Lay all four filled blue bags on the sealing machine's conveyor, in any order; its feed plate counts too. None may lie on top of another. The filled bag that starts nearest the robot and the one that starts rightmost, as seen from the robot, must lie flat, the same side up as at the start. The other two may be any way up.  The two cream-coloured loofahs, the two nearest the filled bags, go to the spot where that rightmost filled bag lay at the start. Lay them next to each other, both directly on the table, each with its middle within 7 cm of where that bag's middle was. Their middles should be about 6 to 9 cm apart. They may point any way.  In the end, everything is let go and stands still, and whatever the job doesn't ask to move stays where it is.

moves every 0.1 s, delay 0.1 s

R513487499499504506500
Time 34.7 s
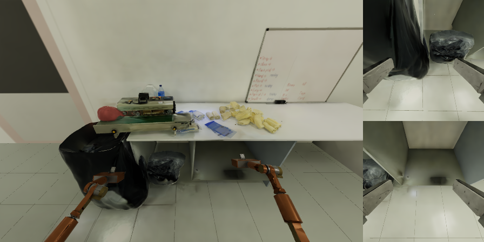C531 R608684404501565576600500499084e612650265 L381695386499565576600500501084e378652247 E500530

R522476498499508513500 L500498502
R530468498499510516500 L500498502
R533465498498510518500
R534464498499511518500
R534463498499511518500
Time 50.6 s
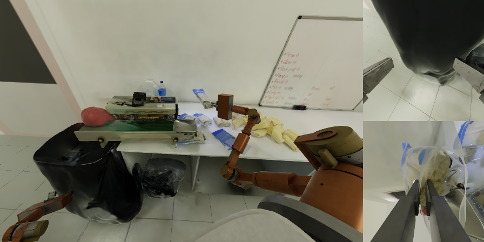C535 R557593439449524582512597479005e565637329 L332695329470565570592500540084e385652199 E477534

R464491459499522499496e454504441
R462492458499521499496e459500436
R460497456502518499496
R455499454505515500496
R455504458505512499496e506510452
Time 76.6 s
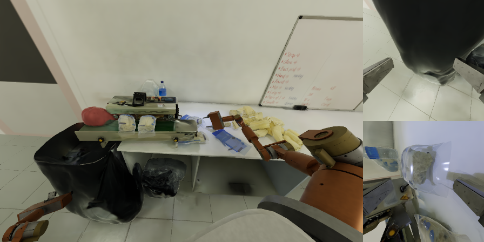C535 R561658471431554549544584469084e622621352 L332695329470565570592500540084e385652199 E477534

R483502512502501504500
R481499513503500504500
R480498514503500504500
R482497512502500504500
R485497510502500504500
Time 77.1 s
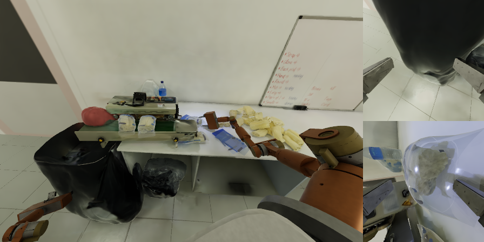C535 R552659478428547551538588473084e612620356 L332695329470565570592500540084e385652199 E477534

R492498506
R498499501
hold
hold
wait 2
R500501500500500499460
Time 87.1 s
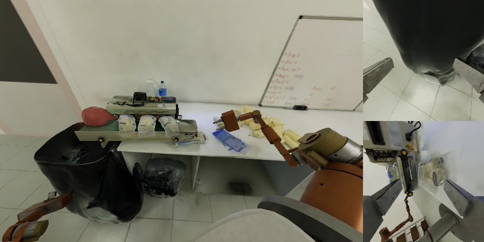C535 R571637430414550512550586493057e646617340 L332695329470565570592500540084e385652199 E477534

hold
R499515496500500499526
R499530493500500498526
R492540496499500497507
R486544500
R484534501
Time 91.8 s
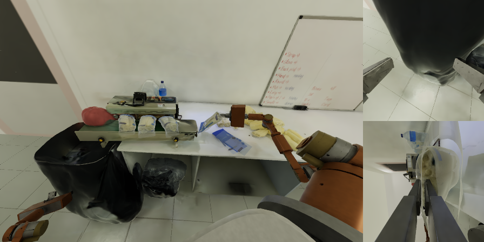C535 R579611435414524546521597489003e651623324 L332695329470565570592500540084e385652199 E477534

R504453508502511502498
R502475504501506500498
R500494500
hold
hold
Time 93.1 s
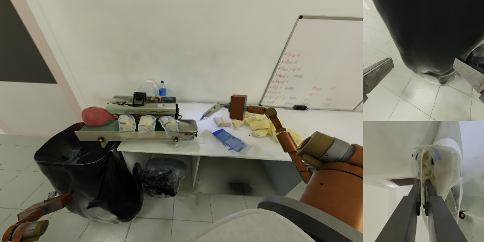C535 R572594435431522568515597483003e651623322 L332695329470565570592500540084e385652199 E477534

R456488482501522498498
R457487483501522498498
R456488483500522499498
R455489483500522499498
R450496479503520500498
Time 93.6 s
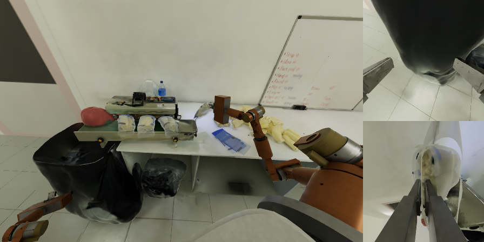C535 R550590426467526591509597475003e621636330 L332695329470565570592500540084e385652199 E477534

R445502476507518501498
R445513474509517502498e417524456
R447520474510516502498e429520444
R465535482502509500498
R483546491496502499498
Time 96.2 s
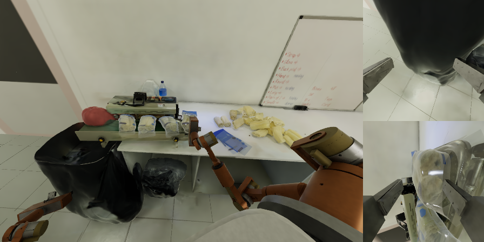C535 R522620408500533595499595467056e577650306 L332695329470565570592500540084e385652199 E477534

R516494470496497495500
R533489497493495491500
R546484522489492487500e517491547
R551483532488492486500
R550485533488491486500
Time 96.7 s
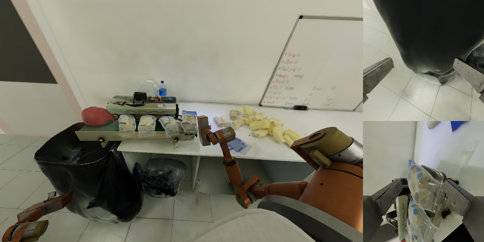C535 R538615405497547588520587455058e584648312 L332695329470565570592500540084e385652199 E477534

R546491536491490485500
R542497538494489484500
R538506538497487483500
R535511540500486483500e547489510
R533516540500486483500e544489506
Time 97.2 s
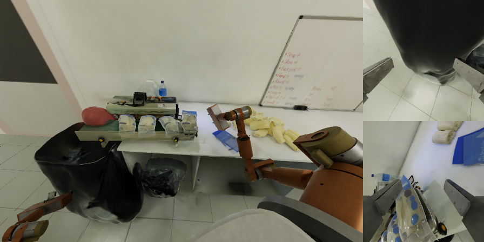C535 R560614425495558581555569454058e603639334 L332695329470565570592500540084e385652199 E477534

R530518540499486484500
R531519541499486483500
R532518541500486483500
R531517541500486483500
R531518541499486483500
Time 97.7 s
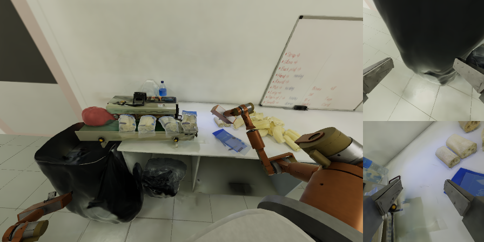C535 R576624447492561579585546473058e624631338 L332695329470565570592500540084e385652199 E477534

R531518541499486484500
R531517541500486484500e517480514
R531517542500486483500e512480516
R530517542499487483500
R527514537499488485500
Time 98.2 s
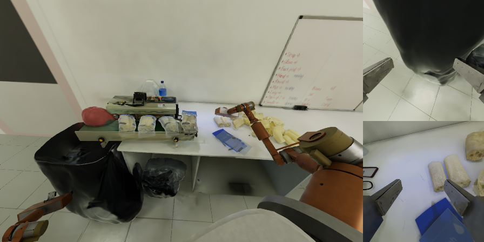C535 R592635469491566575599514499058e636620345 L332695329470565570592500540084e385652199 E477534

R524512533500489488500
R513506518500494494500
R503500504
hold
hold
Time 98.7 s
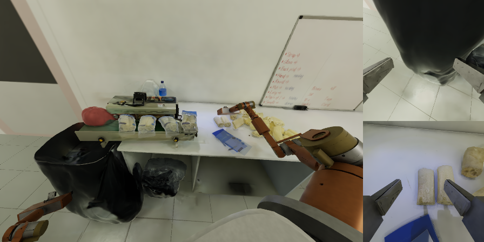C535 R600639480491567573599500511058e636613352 L332695329470565570592500540084e385652199 E477534

hold
R499512507497501496514
R499524514493502492514
R497532519490502490500
R496535522489502489500
R495530515494502494500
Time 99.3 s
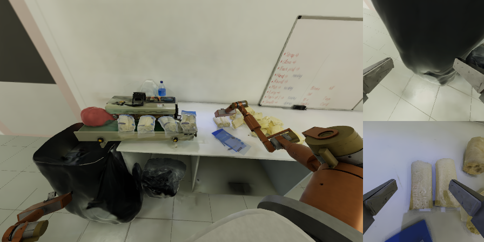C535 R600651486502576565599489509072e627611359 L332695328469565569592500540084e385652199 E477534

R495525509
R498524505
R500522502
R500512501
R500503500
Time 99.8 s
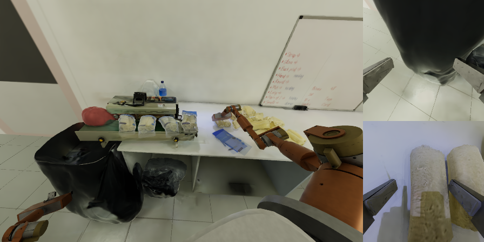C535 R599663490506578563599486508072e618611363 L332695328470565569592500540084e385652199 E477534

hold
hold
R500500500499500500495
R500500500499500500495
R500500500500500500492
R500500500500500500492
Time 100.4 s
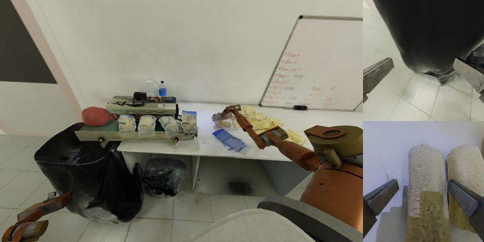C535 R599663490506578562599486509065e618611363 L332695328470565569592500540084e385652199 E477534

R500499500500500500492
R500500500500500500492
R499500500500500500492
R500500500500500500492
R500500500500500500492
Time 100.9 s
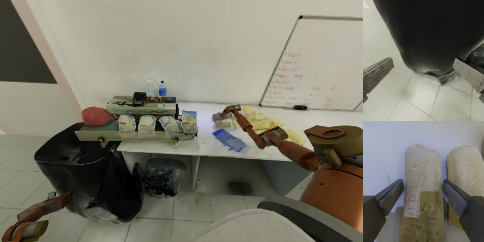C535 R598663491506578563599486509052e618611363 L332695328470565569592500540084e385652199 E477534

R500500500500500500495
R500500500500500500495
R490489500500500500506
R479478500
R466474501
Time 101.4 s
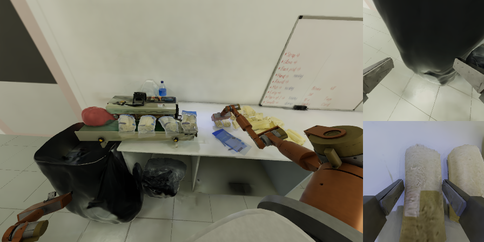C535 R596661490506579562599486508052e616610364 L332695329470565569592500540084e385652199 E477534

R456474501
R449484502
R446494502
R447500501
R448502502
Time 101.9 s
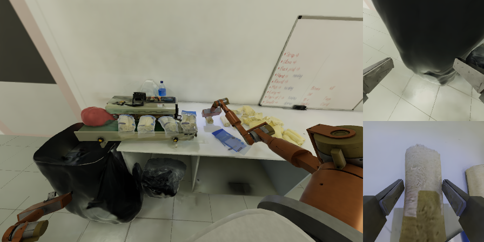C535 R571653490506578562599486508052e602608369 L332695328469565569592500540084e385652199 E477534

R465512502
R480521501
R491524499
R495522499e488506495
R498512500e491504496
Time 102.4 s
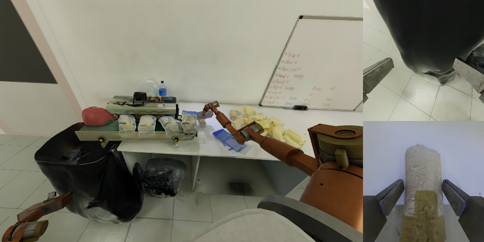C535 R557662491505578562599486509052e591608369 L332695328470565569592500540084e385652199 E477534

R498504499
hold
hold
R501500500500500500522
R500501500500500500522
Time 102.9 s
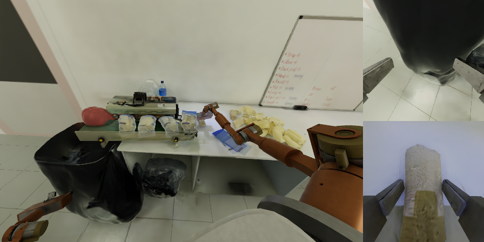C535 R557663491506578562599486509060e589609369 L332695328469565569592500540084e385652199 E477534

R500486497500500500505
R500469493
R506463492
R513462491501500501500
R533473493503501502500
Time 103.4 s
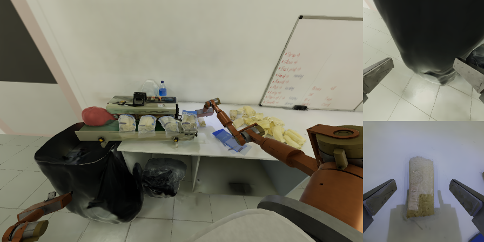C535 R558651488505578562599486509073e594610368 L332695328469565569592500540084e385652199 E477534

R550484495505502503500e538514485
R558490494504503504500e541514482
R557492494504503504500
R557491495504503503500
R557491495504502503500
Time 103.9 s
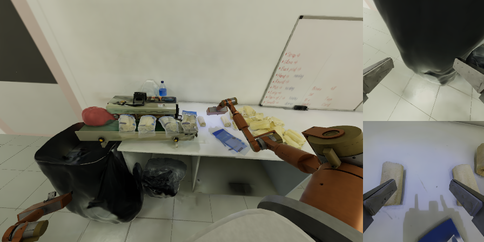C535 R584643484503573568600493504073e614615361 L332695328470565569592500540084e385652199 E477534

R557491495505502504500
R557492495505503504500
R550493495504502503500
R544494496503502502500
R524497498
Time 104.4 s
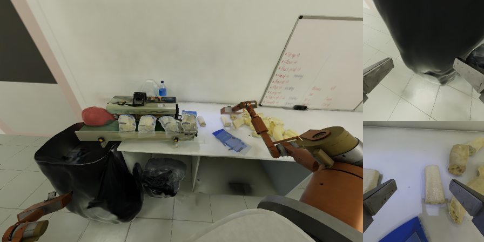C535 R612638482501568574600499500073e633615352 L332695329470565570592500540084e385652199 E477534

R506499499
hold
hold
hold
R501510510496499495500
R501521519492498489500
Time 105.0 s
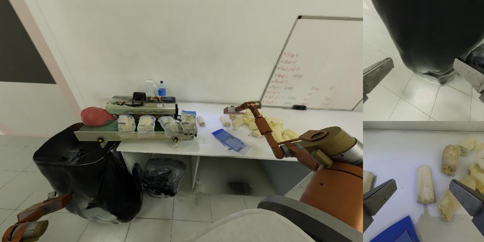C535 R617639483502568573600498499073e635614352 L332695329470565570592500540084e385652199 E477534

R499526527490497486500
R500529531488497484500
R499528524491498489500
R497528517495499494500
R499528510498499497500
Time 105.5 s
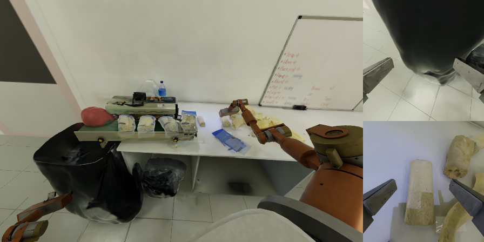C535 R617654495516578561597476506073e619605367 L332695328469565569592500540084e385652199 E477534

R498525504
R499513502
R500504500
hold
hold
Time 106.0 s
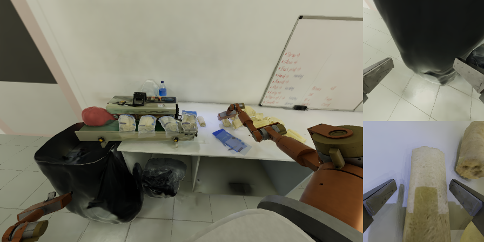C535 R617663497517579559596474507073e615604369 L332695328469565569592500540084e385652199 E477534

hold
R500499500500500500495
R500499501501500500495
R500500500500500500492
R500500500500500500492
R500500500500500500492
R500500500500500500492
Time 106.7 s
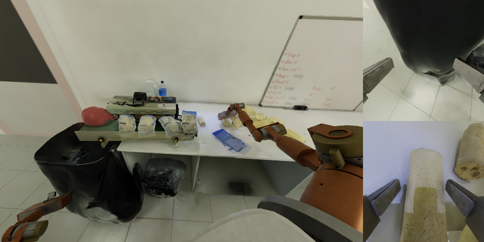C535 R617663497517578560596474507060e615604369 L332695328469565569592500540084e385652199 E477534

R500499500500500500492
R500500500500500500492
R499500500500500500492
R500500500500500500492
R500500500500500500492
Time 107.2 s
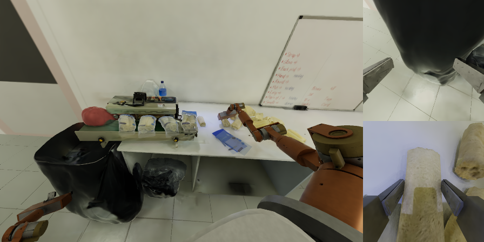C535 R617663497517578560596474507047e615604369 L332695328469565569592500540084e385652199 E477534

R500500500500500500492
R500499500500500500495
R500499500500500500495
R486486500500500500506
R473472501
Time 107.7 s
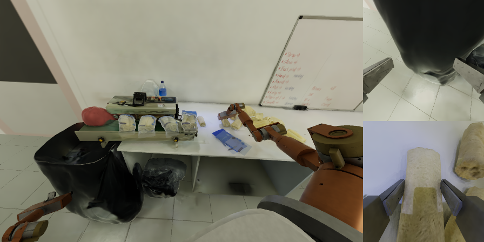C535 R616662497517579559596474507047e614604369 L332695328470565569592500540084e385652199 E477534

R456473500501500503500
R443478498500499505500
R438488496499498507500
R436495495500499509500
R451510496500499507500
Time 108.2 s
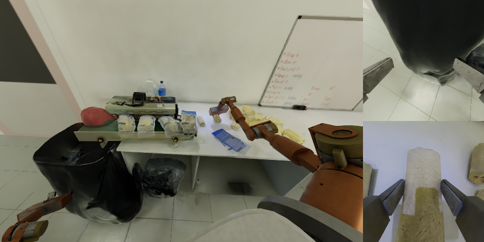C535 R589651496509580560598482508047e605604371 L332695328469565569592500540084e385652199 E477534

R467522498499499504500
R482526499
R491526499
R497515499
R499503499
